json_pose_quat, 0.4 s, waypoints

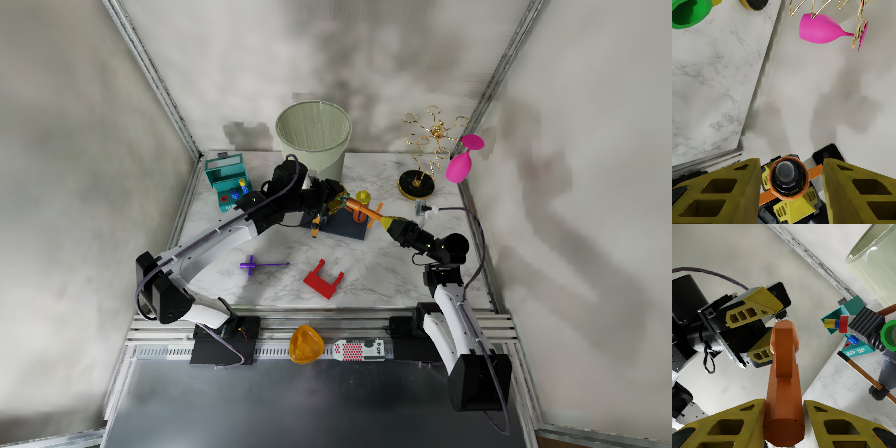R 225 -156 306, 48 87 14, 61 -22 -76, 18. L 284 -44 326, 40 -81 -43, 31 -32 90, 30. Camera -172 -11 952, 51 -2 -86, 0 -100 2
{"right": {"position": [0.225, -0.156, 0.306], "rotation": [0.622, -0.654, -0.063, -0.426], "gripper": 0.018}, "left": {"position": [0.284, -0.044, 0.326], "rotation": [0.529, 0.808, 0.246, 0.085], "gripper": 0.030}}

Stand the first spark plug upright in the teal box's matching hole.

{"right": {"position": [0.224, -0.156, 0.307], "rotation": [0.621, -0.653, -0.063, -0.428], "gripper": 0.000}, "left": {"rotation": [0.530, 0.806, 0.248, 0.084], "gripper": 0.000}}
